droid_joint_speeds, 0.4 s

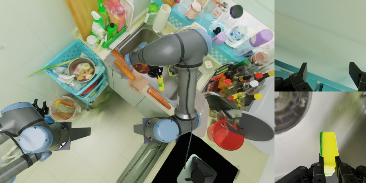R joints -73 -136 -108 -72 69 37, 418 -415 713, -54 -54 -64, 0 -77 64, 19. L joints 39 -179 -137 -34 36 60, 264 531 624, 99 6 -11, 8 35 93, 71. Camera 34 -57 1748, 25 -15 -96, -6 -99 14

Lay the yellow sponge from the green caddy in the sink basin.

[0.00, -0.03, 0.01, 0.02, 0.00, 0.00, 1.00, 0.00, 0.00, 0.00, 0.00, 0.00, 0.00, 0.20]
